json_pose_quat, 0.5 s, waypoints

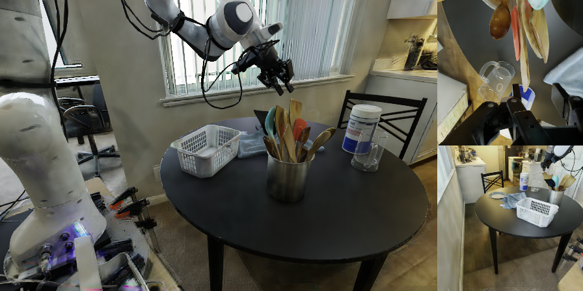R 675 -192 326, 38 -43 -82, 13 90 -41, 40. Camera 15 -583 492, 59 67 -45, 74 -67 -2
{"arm": {"position": [0.675, -0.192, 0.326], "rotation": [0.206, 0.020, 0.953, -0.222], "gripper": 0.040}}

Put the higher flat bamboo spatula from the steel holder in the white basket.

{"arm": {"position": [0.681, -0.199, 0.330], "rotation": [0.212, 0.020, 0.950, -0.229]}}
